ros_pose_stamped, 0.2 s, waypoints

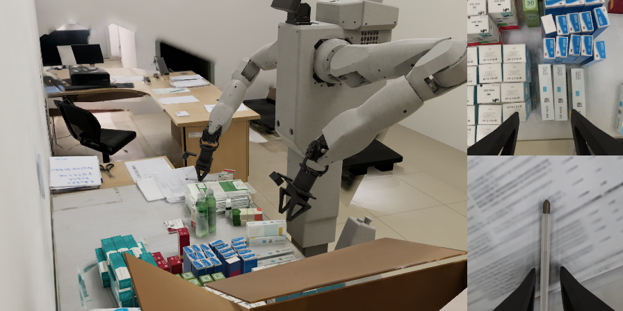R 369 -379 29, 22 -10 -97, -44 -90 -1, 24. L 339 450 231, 49 -2 -87, -3 -100 0, 52. Camera 960 1702 925, -32 -88 -34, -94 34 0
right_pose: {position: {x: 0.3691, y: -0.3787, z: 0.0292}, orientation: {x: 0.967, y: -0.225, z: 0.120, w: 0.023}}
right_gripper: {position: 0.0238}
left_pose: {position: {x: 0.3390, y: 0.4498, z: 0.2312}, orientation: {x: 0.968, y: -0.012, z: 0.251, w: 0.005}}
left_gripper: {position: 0.0517}

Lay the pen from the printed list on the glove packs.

right_pose: {position: {x: 0.3693, y: -0.3775, z: 0.0291}, orientation: {x: 0.967, y: -0.225, z: 0.120, w: 0.022}}
right_gripper: {position: 0.0149}
left_pose: {position: {x: 0.3390, y: 0.4498, z: 0.2311}, orientation: {x: 0.968, y: -0.012, z: 0.251, w: 0.005}}
left_gripper: {position: 0.0521}
